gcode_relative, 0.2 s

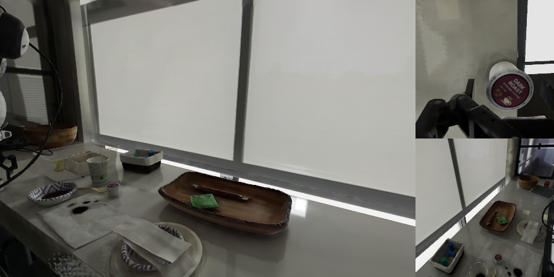R 230 634 35, 0 0 -100, -100 7 0, 78. Camera 1 -468 407, 85 49 -21, 50 -86 3

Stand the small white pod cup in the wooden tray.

G91 G1 X-0.1 Y-0.3 Z0.1 A0.0 B0.0 C0.0 S37.6
